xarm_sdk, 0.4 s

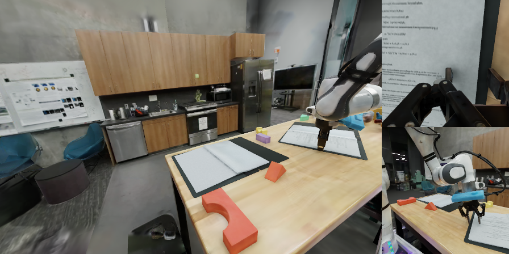R 297 -351 18, 4 -21 -98, -16 96 -22, 45. Camera 152 499 369, 81 -51 -30, -56 -82 -10
arm.set_servo_cartesian([296.9, -351.3, 18.1, -167.5, 0.2, -170.5])
arm.set_gripper_position(457)

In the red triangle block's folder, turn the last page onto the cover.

arm.set_servo_cartesian([302.2, -356.1, 19.4, -166.9, 0.1, -170.3])
arm.set_gripper_position(454)
